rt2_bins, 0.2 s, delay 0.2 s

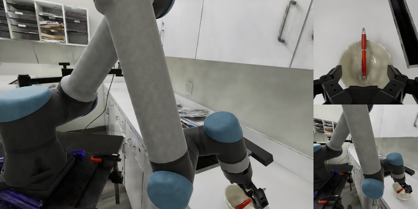R 633 -3 100, 49 17 -86, 33 -95 0, 85. Camera 338 -369 490, 1 95 -32, 100 1 7

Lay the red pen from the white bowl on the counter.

0 128 128 128 128 128 128 0
